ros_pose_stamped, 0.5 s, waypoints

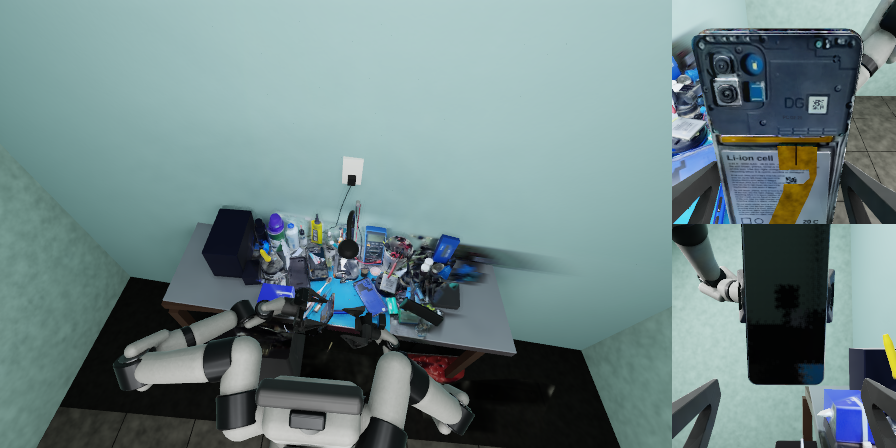R 307 -64 160, 0 88 48, 100 1 0, 89. L 304 6 239, 1 -97 -23, -100 -1 0, 75. Camera -100 -36 1203, 63 2 -78, 7 -100 3
right_pose: {position: {x: 0.3071, y: -0.0644, z: 0.1600}, orientation: {x: -0.360, y: -0.360, z: -0.606, w: 0.611}}
right_gripper: {position: 0.0886}
left_pose: {position: {x: 0.3042, y: 0.0065, z: 0.2385}, orientation: {x: 0.558, y: -0.553, z: 0.438, w: 0.436}}
left_gripper: {position: 0.0752}

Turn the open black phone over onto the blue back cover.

right_pose: {position: {x: 0.3069, y: -0.0367, z: 0.1660}, orientation: {x: -0.308, y: -0.313, z: -0.634, w: 0.637}}
right_gripper: {position: 0.0900}
left_pose: {position: {x: 0.3043, y: 0.0066, z: 0.2385}, orientation: {x: 0.558, y: -0.553, z: 0.438, w: 0.436}}
left_gripper: {position: 0.0627}
